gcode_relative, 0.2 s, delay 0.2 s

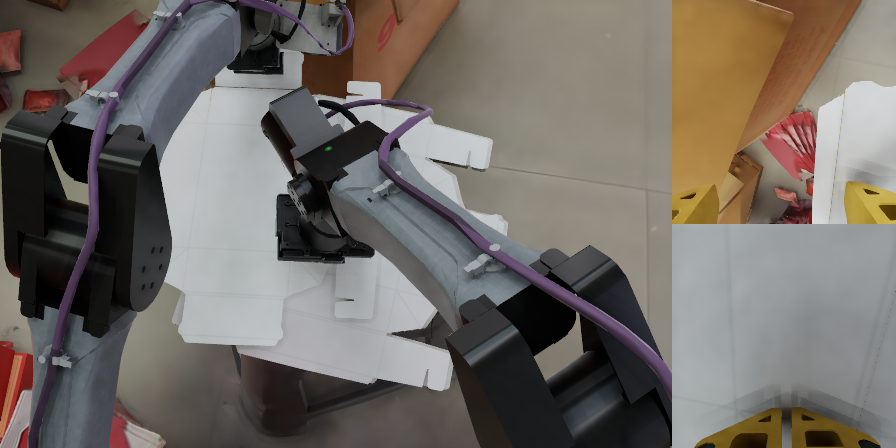R 334 57 16, 1 19 -98, 12 -97 -19, 0. L 600 147 53, 52 3 -85, -85 -5 -52, 52. Camera 118 7 700, 34 4 -94, 10 -99 0

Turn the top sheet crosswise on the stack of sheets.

T1 G91 G1 X0.0 Y0.0 Z0.0 A0.0 B0.0 C-0.3 S0.0
T2 G91 G1 X1.8 Y0.4 Z-8.1 A0.0 B-0.2 C0.0 S51.7
